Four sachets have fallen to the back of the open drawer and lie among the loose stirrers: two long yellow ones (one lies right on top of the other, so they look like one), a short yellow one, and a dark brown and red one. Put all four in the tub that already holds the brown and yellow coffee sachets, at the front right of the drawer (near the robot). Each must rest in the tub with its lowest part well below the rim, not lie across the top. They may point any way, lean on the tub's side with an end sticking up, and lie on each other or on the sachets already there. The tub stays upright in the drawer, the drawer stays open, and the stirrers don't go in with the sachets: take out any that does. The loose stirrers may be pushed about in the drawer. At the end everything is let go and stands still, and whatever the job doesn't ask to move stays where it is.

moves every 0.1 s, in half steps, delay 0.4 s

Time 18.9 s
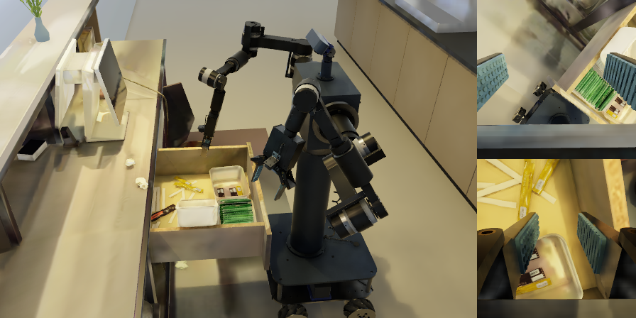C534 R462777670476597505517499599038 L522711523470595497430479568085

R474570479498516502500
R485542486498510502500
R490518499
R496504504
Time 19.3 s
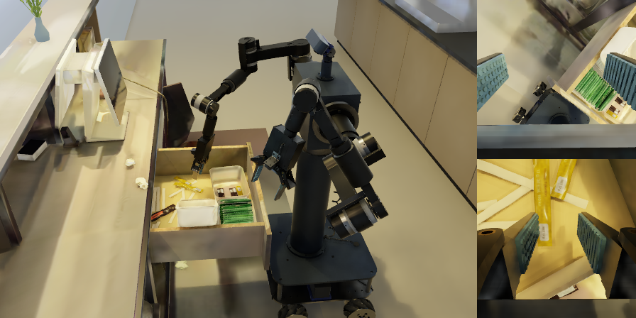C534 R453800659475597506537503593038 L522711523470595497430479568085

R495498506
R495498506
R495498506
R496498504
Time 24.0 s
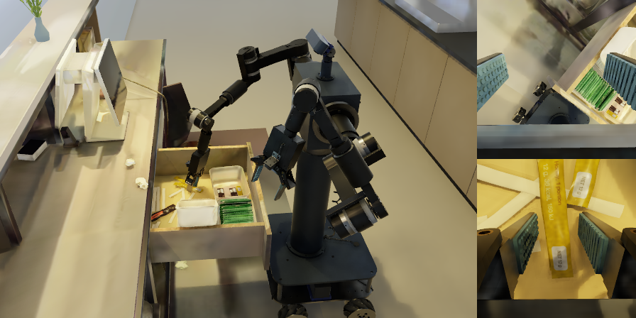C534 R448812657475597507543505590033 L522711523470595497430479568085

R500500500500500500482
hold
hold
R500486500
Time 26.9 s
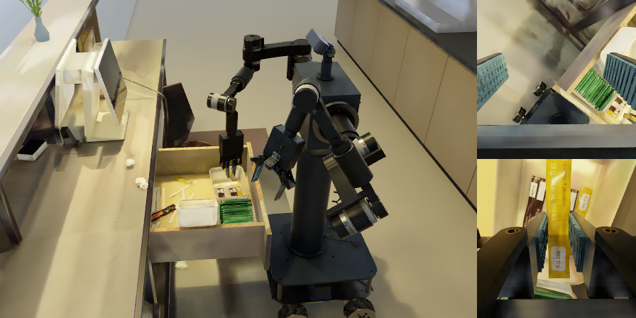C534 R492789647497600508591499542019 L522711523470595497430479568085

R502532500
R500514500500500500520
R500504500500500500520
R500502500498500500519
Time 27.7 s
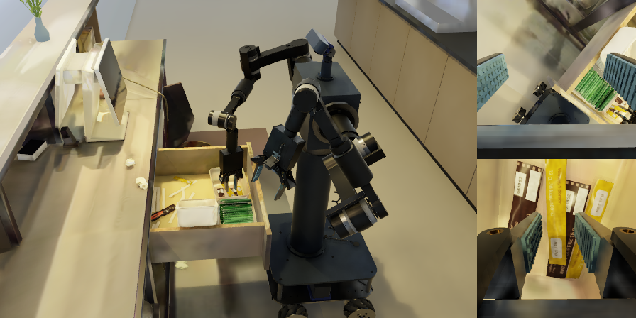C534 R493806647497600508591499541034 L522711523470595497430479568085

hold
hold
hold
R498482502
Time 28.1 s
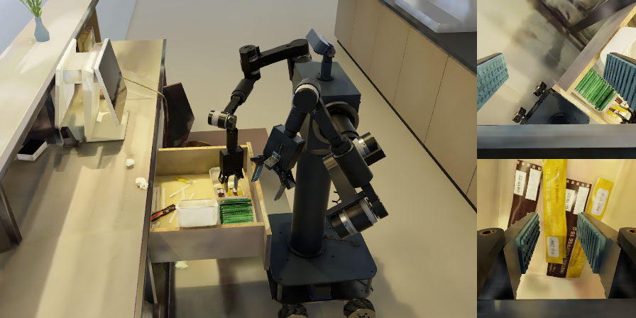C534 R493806647497600508591499541037 L522711523470595497430479568085

R498464502
R474434515506488505500
R451412527511476507500
R414424535517470512500
R389446540518464516500
R379478543518462518500
R373502542518464518500
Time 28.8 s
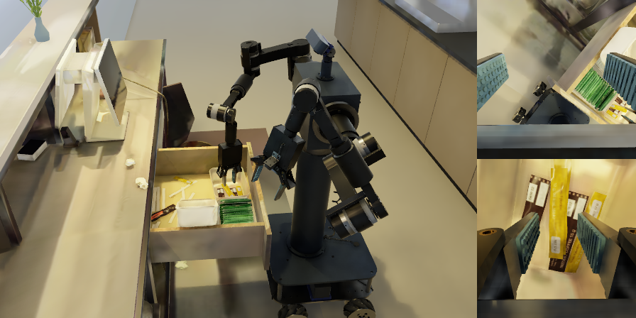C534 R489796649495599511588500548037 L522711523470595497430479568085

R387540544518468518500
R402570546516472518500
R427582540514478516500
R441582538512482515500
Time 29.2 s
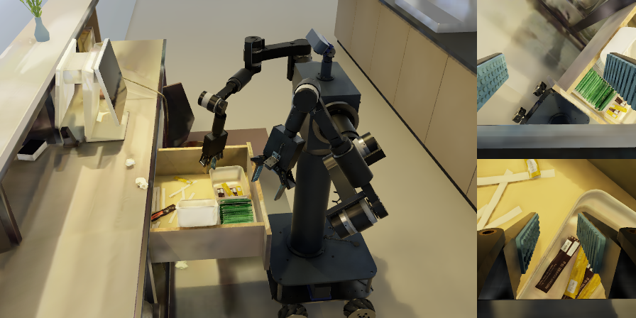C534 R465787658479596520571501570037 L522711523470595497430479568085

R463560524507486509500
R478538518506492505500
R491518507
R498506502
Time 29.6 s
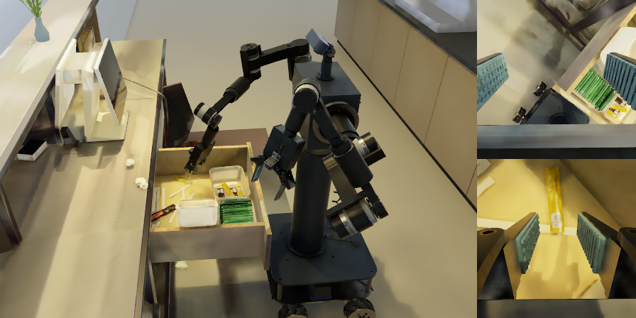C534 R446801667462589525556501583037 L522711523470595497430479568085

hold
hold
R496510502
R490518501
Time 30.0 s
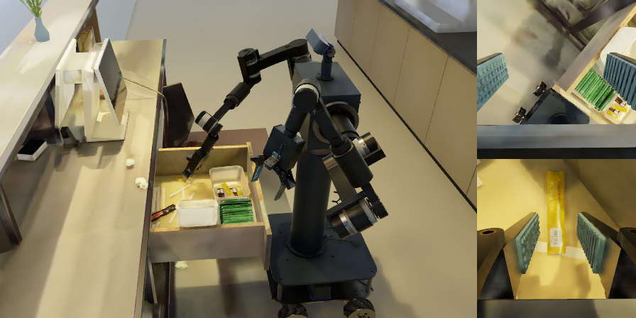C534 R442808669458587526552500586037 L522711523470595497430479568085

R492518503
R494516503
R496512502
R498506500
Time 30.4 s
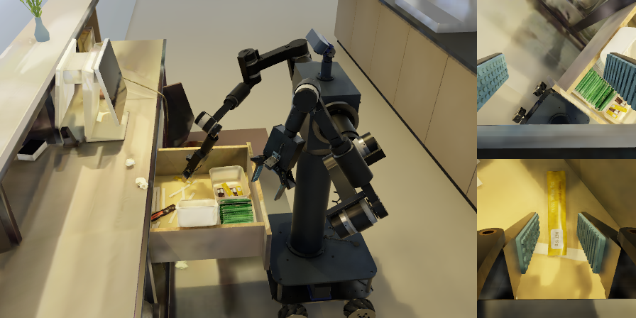C534 R441809670457587526551500586037 L522711523470595497430479568085

R500502500500500500463
R500500502500500500463
R500500502500500500475
R500500500500502500482
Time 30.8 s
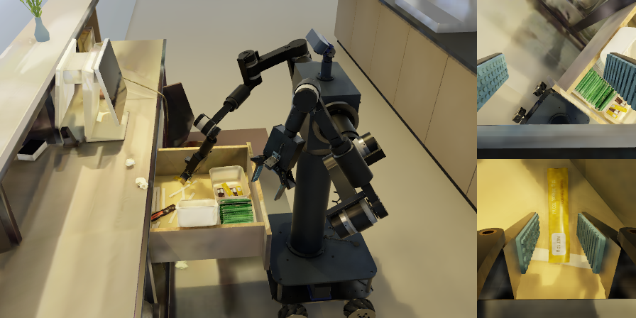C534 R440812670458587526552500586037 L522711523470595497430479568085

R500500500500502500482
R500502500500500500482
hold
hold
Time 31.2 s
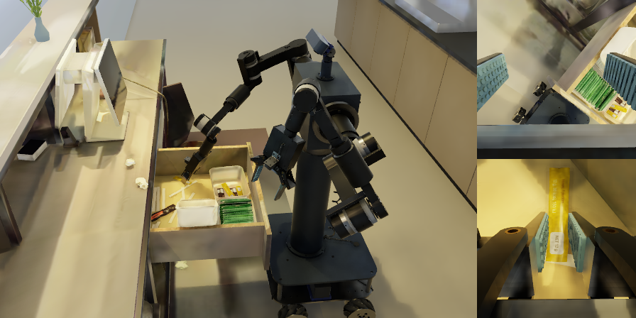C534 R439812670457587526551500586019 L522711523470595497430479568085

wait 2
R504486498500498500490
R506472497498496500490
R520446484498488498490
R535426476498482496490
R555414462497472492490
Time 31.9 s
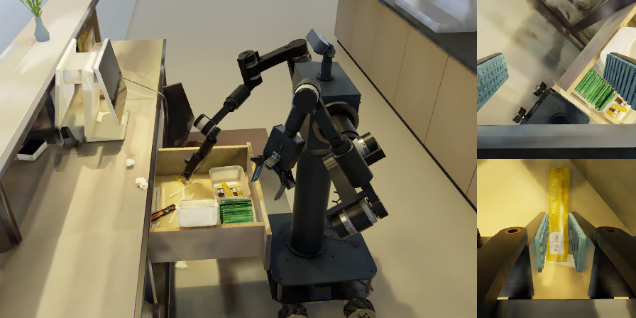C534 R440811670457587526551500586019 L522711523470595497430479568085

R569408457497466492490
R589426456497464492490
R604446455497462492490
R615468458497462492490
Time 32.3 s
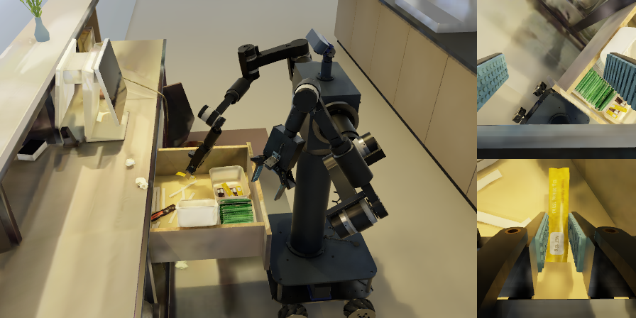C534 R446800665457588520541500591019 L522711523470595497430479568085

R619482461499462492490
R610494466499466492490
R604498467499468492490
R575500476501476494490
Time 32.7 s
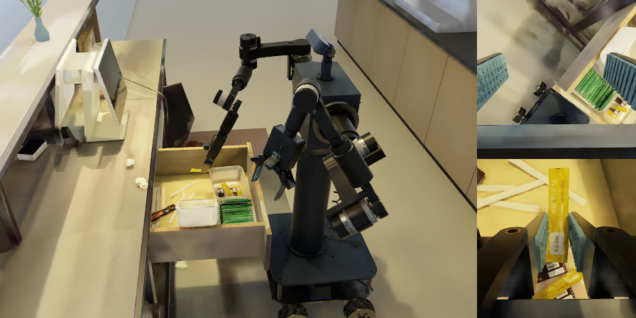C534 R467786656460591506514500599019 L522711523470595497430479568085

R548502483500484496490
R521502490500494498490
R506502497
hold
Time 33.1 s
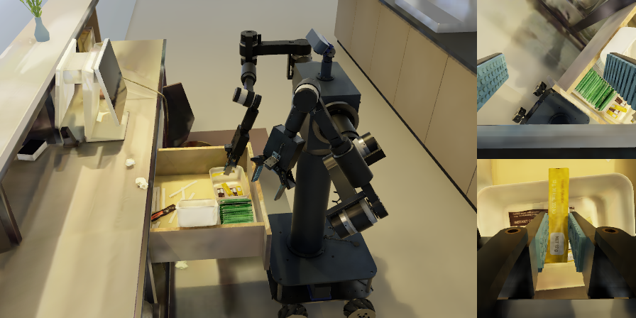C534 R490785649465594496489500599019 L522711523470595497430479568085

hold
hold
R498514500
R500528500
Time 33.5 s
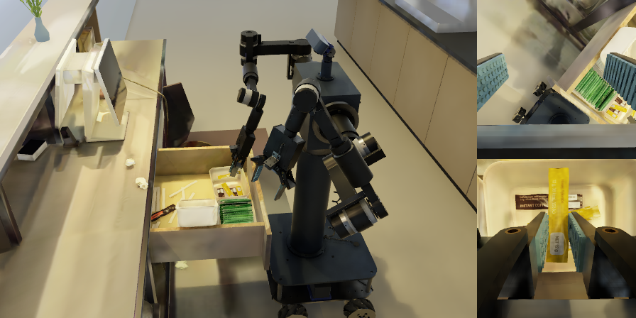C534 R494785647467594495484500599019 L522711523470595497430479568085

R500554500
R500574500
R502576500
R504570500
R502550500
R502532500
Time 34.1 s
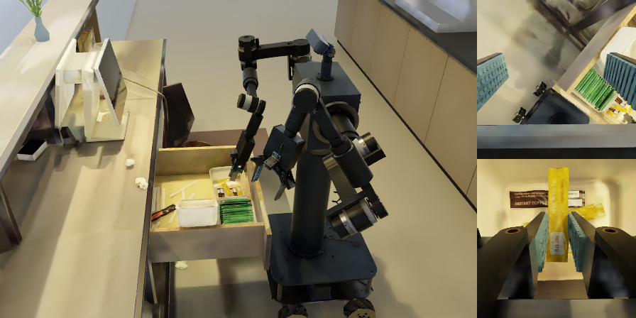C534 R494793647467594495485500599019 L522711523470595497430479568085

R500514498500500500520
R502504498500500500520
R500500500500498500519
R500500500500498500506
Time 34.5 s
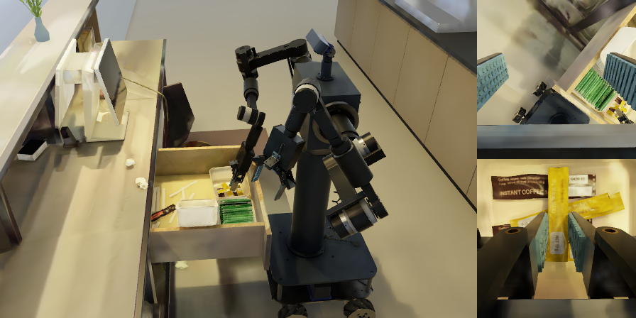C534 R494805648467594495485500599019 L522711523470595497430479568085

hold
hold
hold
R496482500500500502516
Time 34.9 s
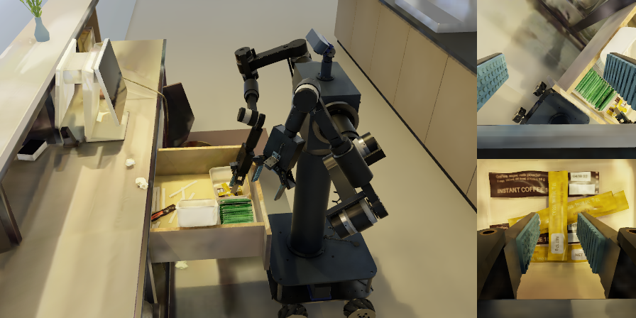C534 R494806647467594495484500599037 L522711523470595497430479568085

R492466499500498502516
R463442490499490512513
R434426483498482520500
R406428474495474528500
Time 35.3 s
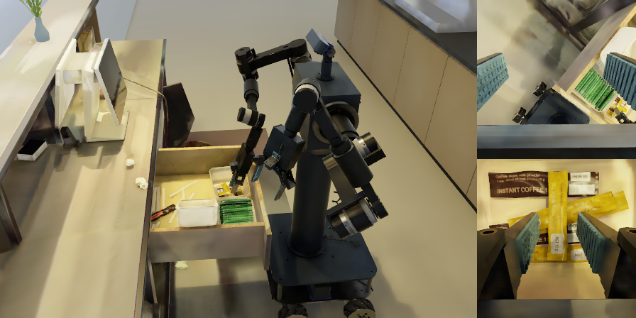C534 R494806647467594495484500599038 L522711523470595497430479568085

R387436469492470533500
R383476469488468535500
R379510467486466535500
R387544469484466532500
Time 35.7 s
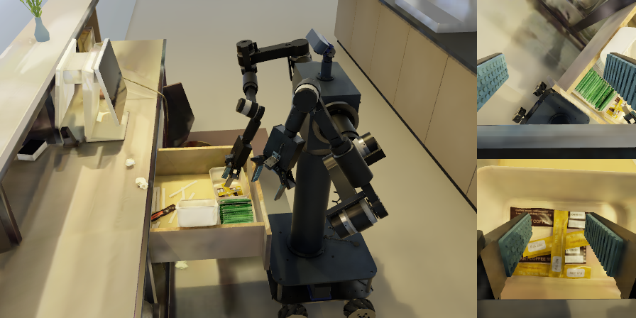C534 R484794644458590489474499597051 L522711523470595497430479568085

R393562470483466530500
R409562468485470525500
R417560469485472523500
R433546464486476519500
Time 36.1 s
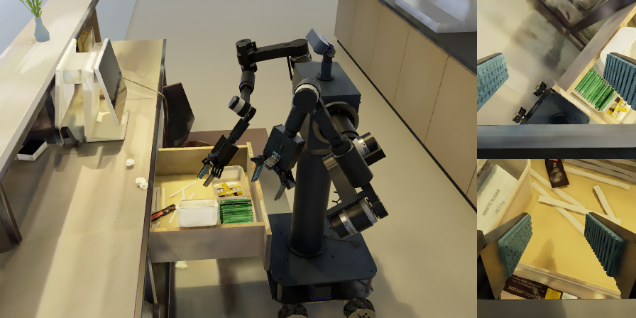C534 R459790636441575468450498587051 L522711523470595497430479568085

R443540466486480515500
R463526474491486511500
R480516484495490506500
R491506489498494502500
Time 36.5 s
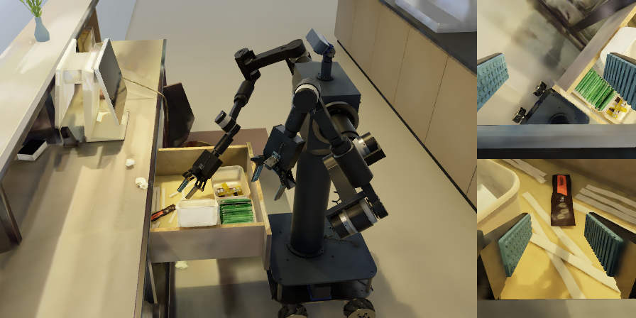C534 R440801629438558447433497574051 L522711523470595497430479568085

R496502500
hold
hold
hold
